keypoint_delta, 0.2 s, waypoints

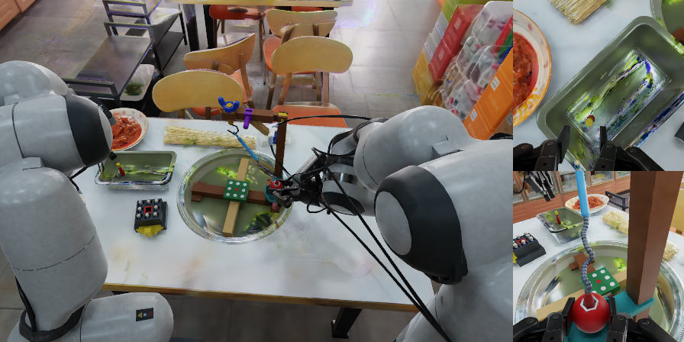R 58 808 596, -71 50 49, 60 9 79, 40. L -487 825 748, 19 96 19, 66 2 -75, 37. Camera 952, 0 78 63, 100 0 0

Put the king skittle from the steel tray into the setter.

R498497498524504531477497468 L500500500503500497497500504
